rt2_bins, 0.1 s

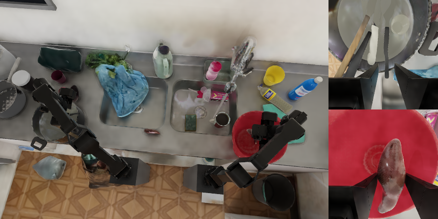R 223 -427 311, 16 3 -99, 98 -8 16, 44. L 255 525 293, 0 8 -100, 100 -1 0, 30. Camera -17 5 1240, 33 4 -94, 9 -100 -1

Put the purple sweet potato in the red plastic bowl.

0 129 128 108 133 127 129 255 128 128 128 128 128 128 166
